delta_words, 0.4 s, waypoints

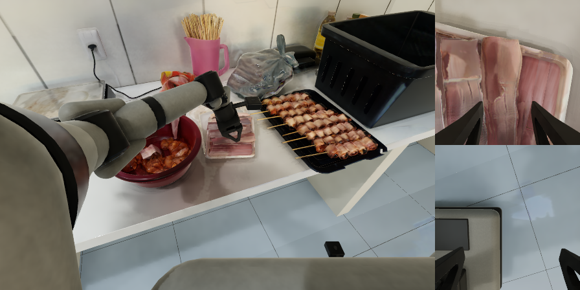R 342 793 170, 1 96 29, 100 -1 0, 89. L 53 484 525, 37 93 6, 16 0 -99, 46. Base. Camera 541, -1 71 70, 100 1 0

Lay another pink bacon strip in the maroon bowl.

R right 0 tipaway 0 L left 2 down 7 away 3 tipaway 0 open 1 B500500500
